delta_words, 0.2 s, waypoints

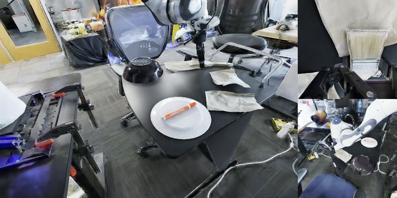R 244 331 690, 22 97 -6, 23 1 97, 63. Camera 343, -4 62 79, 100 7 0

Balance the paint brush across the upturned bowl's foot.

R right 8 down 2 away 3 tipright 1 close 41
